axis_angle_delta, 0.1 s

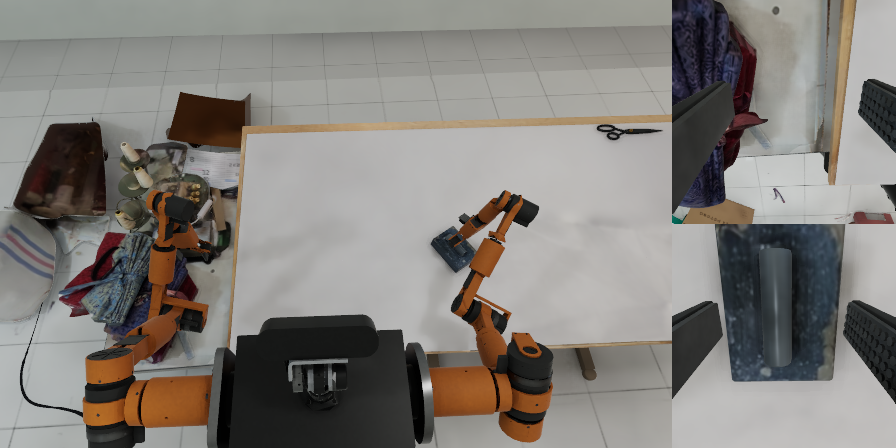R 527 -471 98, 12 7 -99, 53 -85 0, 71. L 450 396 184, -3 1 -100, -2 -100 -1, 72. Camera -82 -19 1359, 48 -2 -88, -4 -100 1

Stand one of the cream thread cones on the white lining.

right position: -0.2 -0.1 0.7; rotation: -0.27 0.96 -0.11 0.6; gripper: 7.3
left position: 0.0 0.0 0.0
